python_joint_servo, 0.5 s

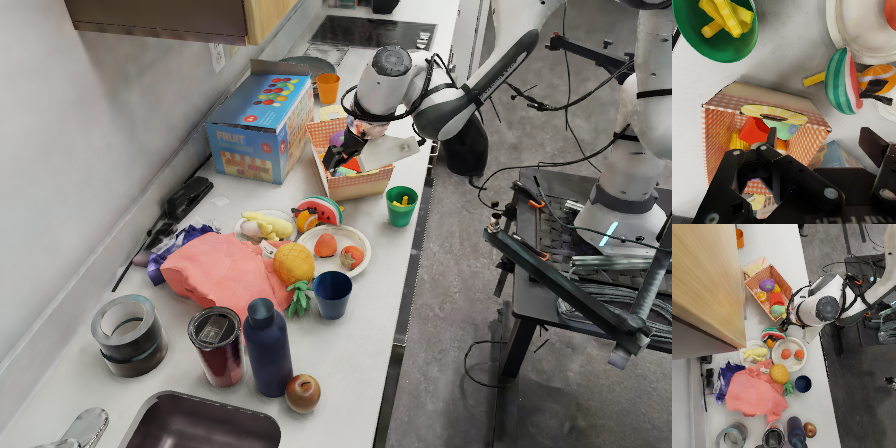R joints 9 16 10 -117 -36 140 87, 625 147 145, 30 -25 -92, 67 74 2, 87. Camera 378 1057 850, 21 -70 -68, -96 -29 -1
arm.servo_j([0.151, 0.273, 0.170, -2.035, -0.628, 2.436, 1.518])
arm.gripper.move(0.087)

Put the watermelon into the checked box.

arm.servo_j([0.321, 0.333, 0.085, -2.141, -1.356, 2.623, 1.972])
arm.gripper.move(0.086)
